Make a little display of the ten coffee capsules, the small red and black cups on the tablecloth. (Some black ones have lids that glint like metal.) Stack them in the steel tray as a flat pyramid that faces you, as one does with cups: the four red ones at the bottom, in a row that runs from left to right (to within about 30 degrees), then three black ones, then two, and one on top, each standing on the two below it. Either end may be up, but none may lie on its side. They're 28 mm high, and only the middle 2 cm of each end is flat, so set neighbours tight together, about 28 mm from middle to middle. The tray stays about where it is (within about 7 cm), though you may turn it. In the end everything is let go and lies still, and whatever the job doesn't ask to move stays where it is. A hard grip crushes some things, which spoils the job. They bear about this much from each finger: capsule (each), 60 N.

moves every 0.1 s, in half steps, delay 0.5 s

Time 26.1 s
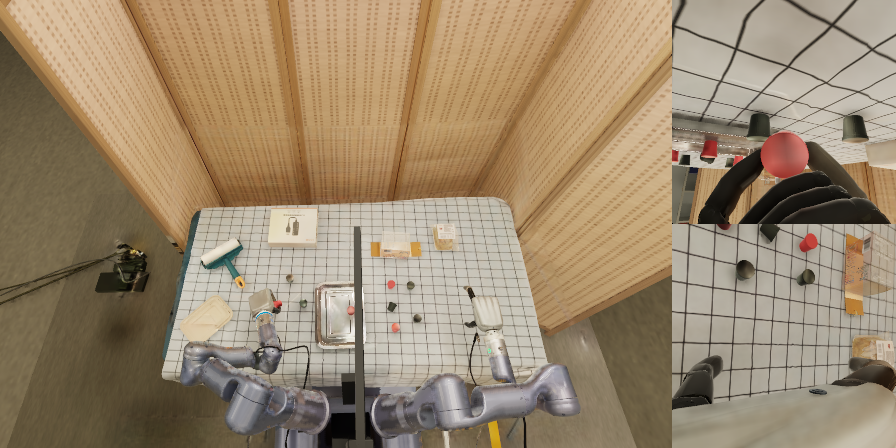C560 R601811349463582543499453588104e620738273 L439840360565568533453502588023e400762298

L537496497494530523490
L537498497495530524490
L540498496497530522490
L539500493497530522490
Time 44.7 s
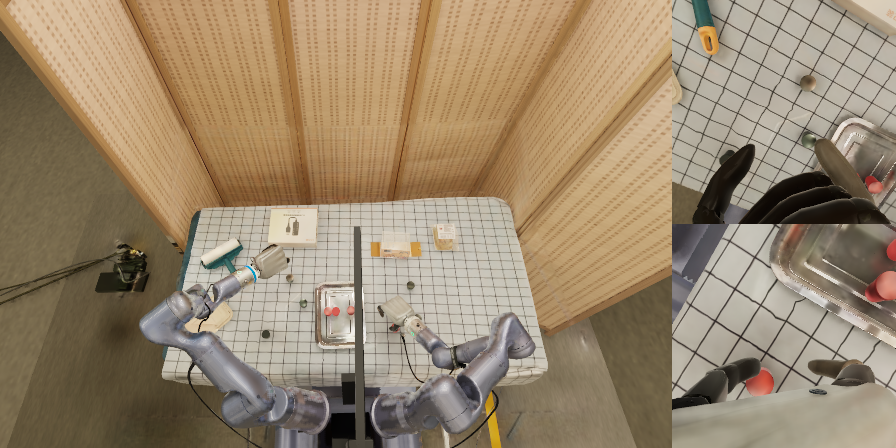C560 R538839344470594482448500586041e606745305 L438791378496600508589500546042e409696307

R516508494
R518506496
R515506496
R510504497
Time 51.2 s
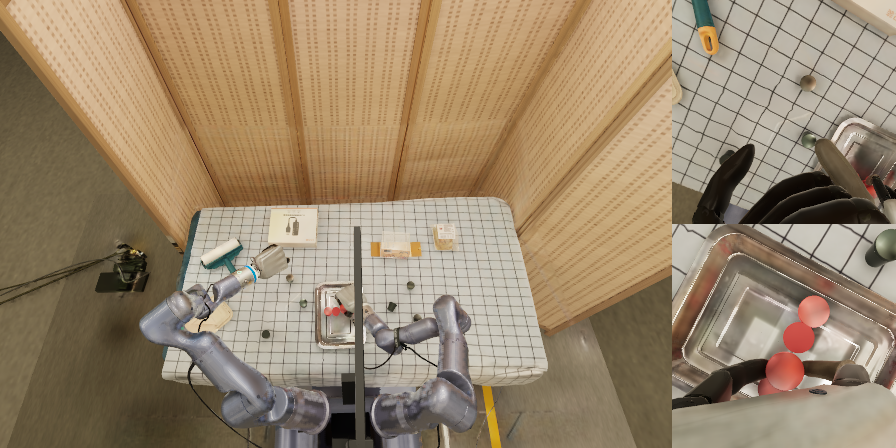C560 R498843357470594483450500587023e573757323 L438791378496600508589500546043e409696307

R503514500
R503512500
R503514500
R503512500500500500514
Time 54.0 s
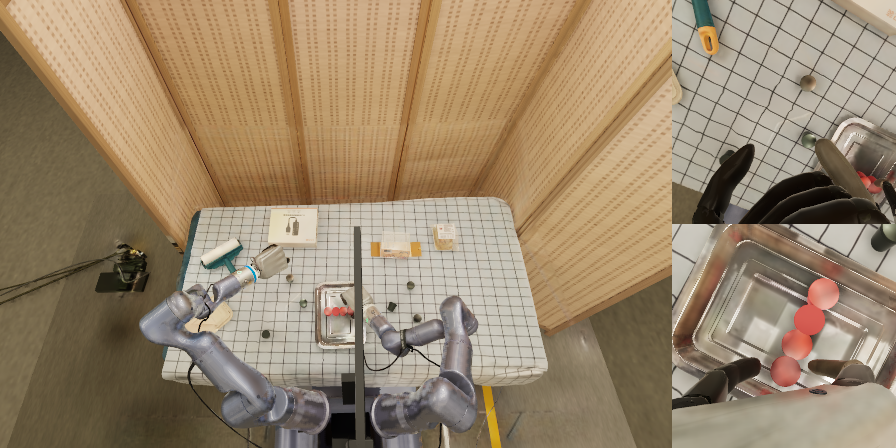C560 R505841356469594484453500589041e579756321 L438791378496600508589500546043e409696307

R545496495500504500500
R555496492500506500500
R577498491500510497500
R545498492
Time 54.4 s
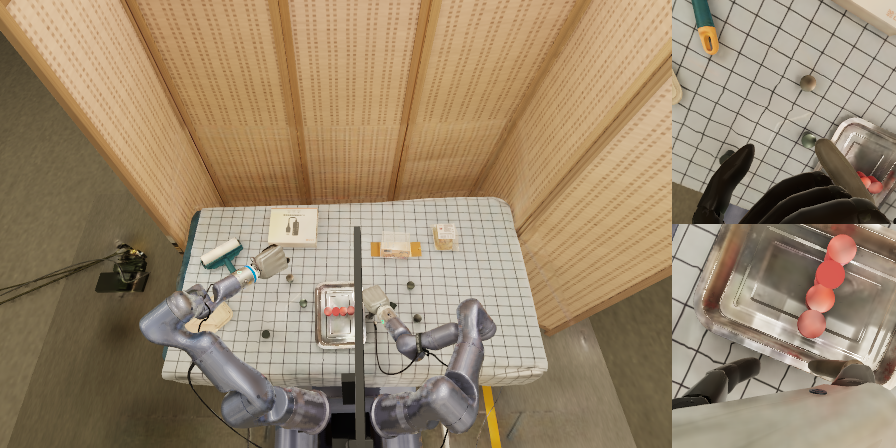C560 R519838355468594486460500592041e589753318 L438791378496600508589500546043e409696307

R543500494500504500500
R555500492500506503500
R577504491500510500500
R546502494
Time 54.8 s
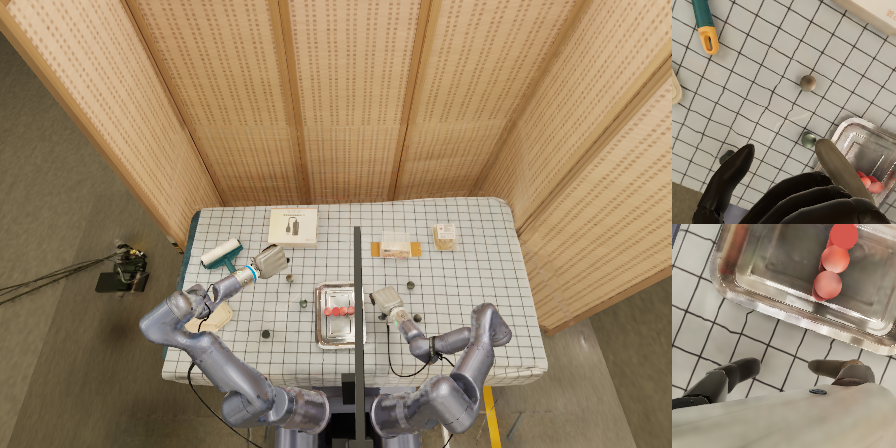C560 R530837354468594488464500593042e596750313 L438791378496600508589500546043e409696307

R545504495500504497500
R553506494500506500500
R569510493500508497500
R549506493501506498500
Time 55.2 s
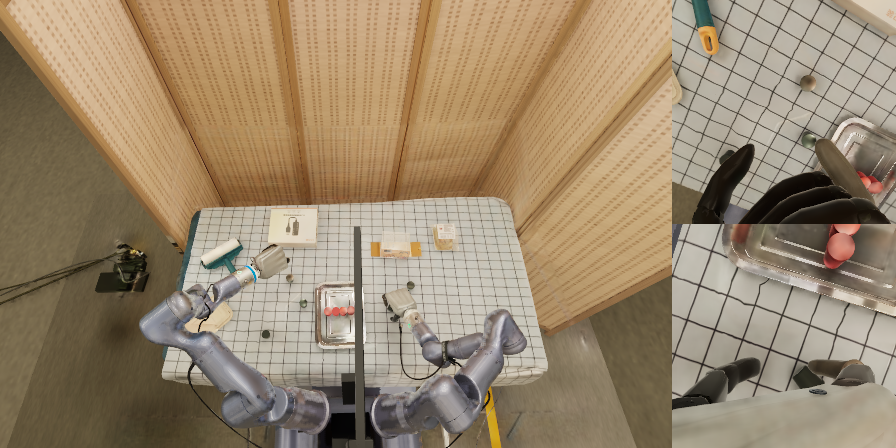C560 R541837353466594490469500595042e603747308 L438791378496600508589500546043e409696307

R537506497
R531508498500504500500
R531510498
R522508496500504500500
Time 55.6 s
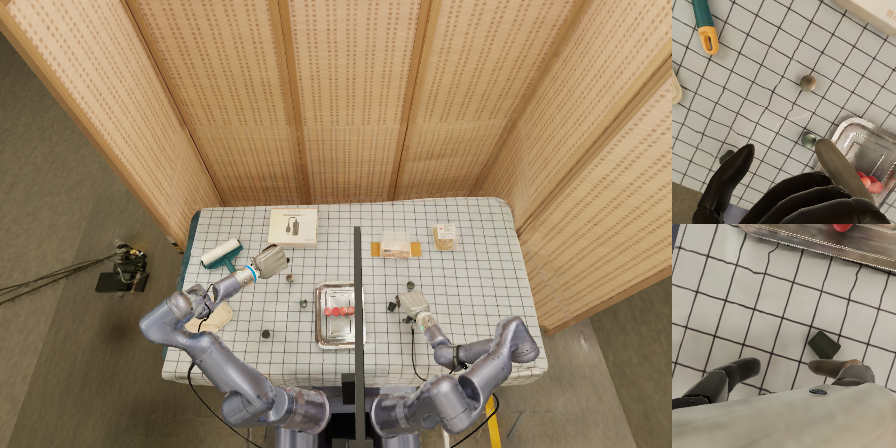C560 R552838351466594491474500596042e608745302 L438791378496600508589500546043e409696307

R520506497
R516504499
R514504500
R514504498500502500500
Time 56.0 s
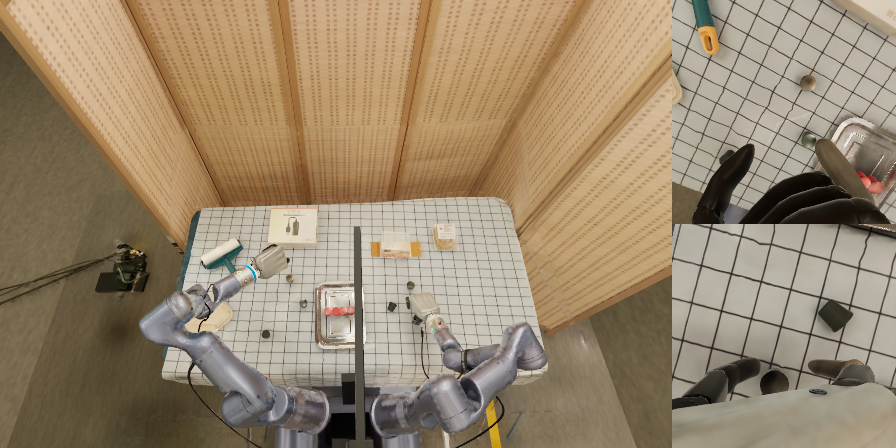C560 R560840351466594492477500597042e611743298 L438791378496600508589500546043e409696307

R514504498
R511502498
R507502500
R500500500
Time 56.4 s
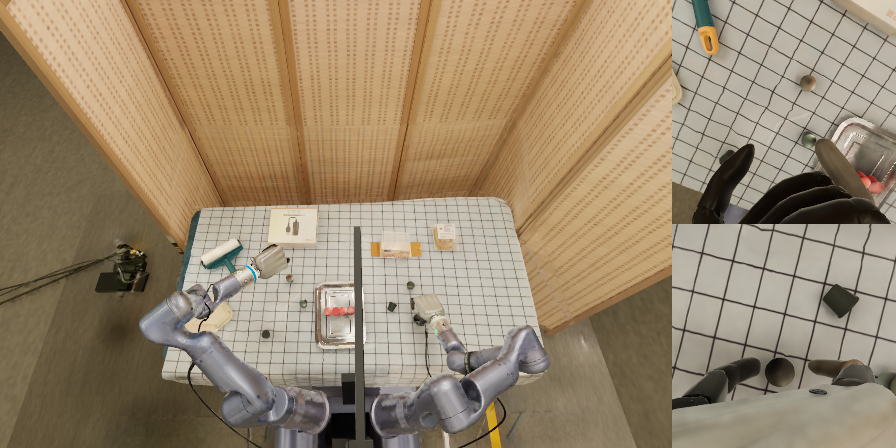C560 R564841350466594493478500598042e612743296 L438791378496600508589500546043e409696307

hold
hold
hold
R498516499
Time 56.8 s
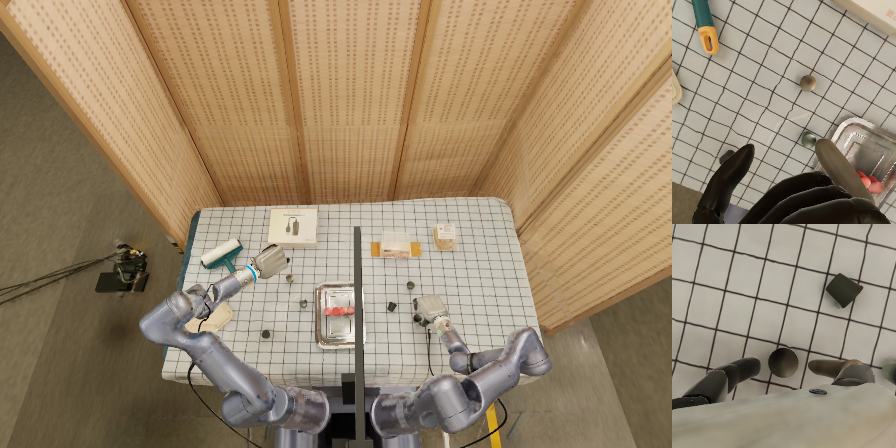C560 R566842350466594493479500598042e612743295 L438791378496600508589500546043e409696307

R498532499
R500538500
R500536500
R498526499498500499494
R500520497498500499494
R500512500500500500486
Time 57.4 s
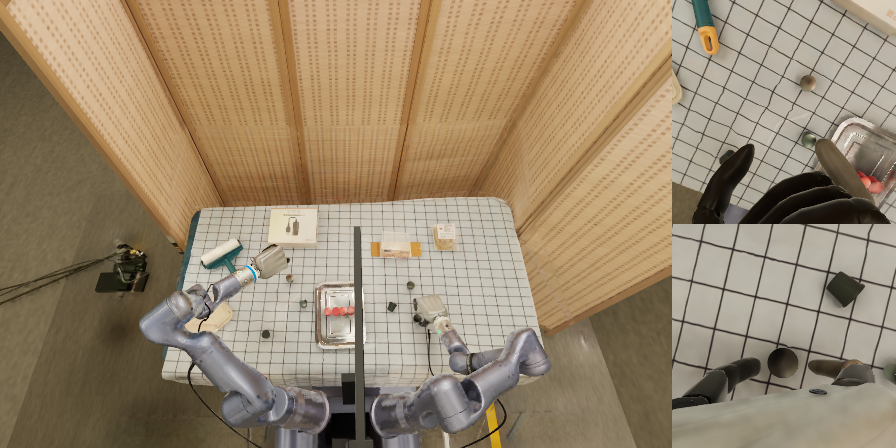C560 R566844350466594493479499598042e612745295 L438791378496600508589500546043e409696307

R500506500500500500488
R498502499500500500479
R498502499500500500484
R498500499500500500492
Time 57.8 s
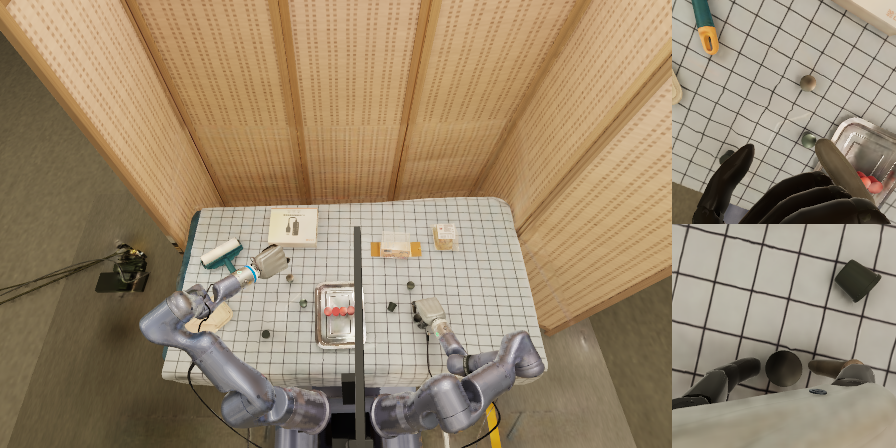C560 R566850350466594493479500598042e611750295 L438791378496600508589500546043e409696307

R500500500500500500492
R500500500500500500492
R500494500
R500488500
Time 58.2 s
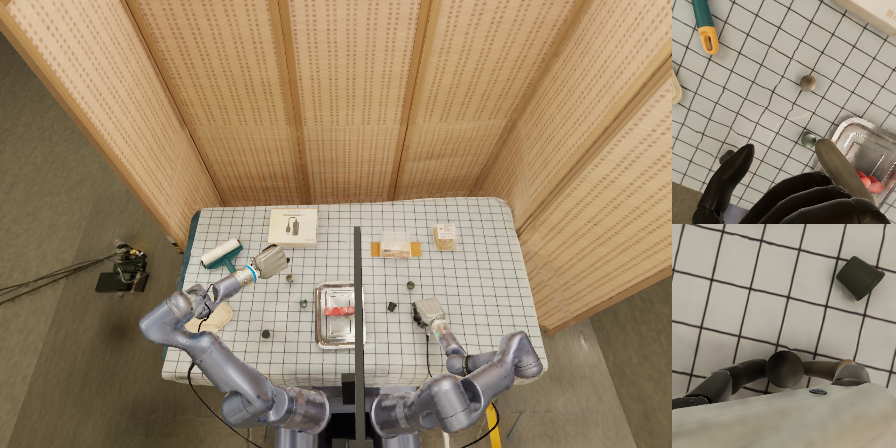C560 R566851350467594493479500598024e610751295 L438791378496600508589500546043e409696307

R492468501
R482450504
R453438511502494501490
R432436513502488501490
R419450514500488503490
